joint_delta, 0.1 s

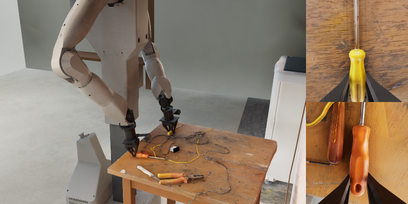R joints 7 -51 62 91 -73 -18 -33, 183 -269 17, 18 3 -98, 11 -99 -1, 24. L joints 4 22 -62 -77 119 -40 -53, 295 57 16, 15 14 -98, 96 -26 11, 23. Torso joints -37. Base. Camera 778 -1748 886, -30 89 -34, 95 32 0

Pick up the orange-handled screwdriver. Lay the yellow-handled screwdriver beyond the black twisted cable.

R500500500500500500500476 L500500500500500500500477
